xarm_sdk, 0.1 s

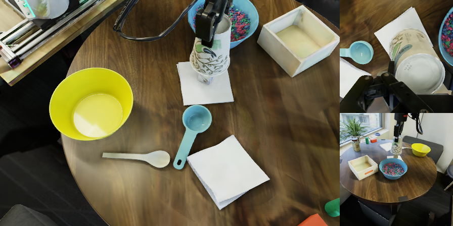R 676 26 177, 2 1 -100, -25 97 0, 65. Camera 881 -328 615, -30 33 -89, 74 67 0
arm.set_servo_cartesian([675.5, 25.6, 177.0, 179.9, 1.2, -165.4])
arm.set_gripper_position(630)

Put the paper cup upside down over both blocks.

arm.set_servo_cartesian([674.4, 26.9, 174.9, 179.9, -0.1, -167.9])
arm.set_gripper_position(635)
